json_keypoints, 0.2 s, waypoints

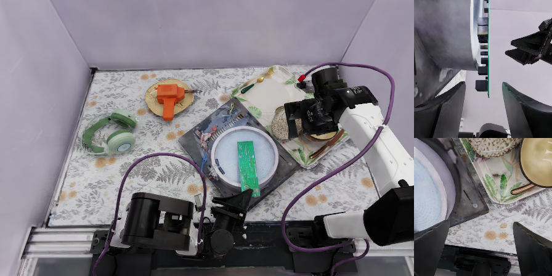R 286 -260 180, 40 7 -91, 15 -99 0, 84. L 118 -80 95, 93 -37 -5, 7 3 100, 48. Camera -127 25 847, 51 2 -86, 0 -100 -2
{"right": {"points": [237.6, -268.3, 289.9, 278.2, -209.0, 180.6, 294.0, -311.8, 180.2]}, "left": {"points": [6.9, -36.0, 101.1, 120.7, -78.9, 129.2, 116.1, -81.2, 61.3]}}

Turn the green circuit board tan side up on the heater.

{"right": {"points": [237.6, -268.3, 289.9, 278.1, -208.8, 180.6, 294.0, -312.0, 180.2]}, "left": {"points": [12.4, -37.8, 101.4, 125.2, -84.1, 128.3, 119.5, -86.9, 60.3]}}
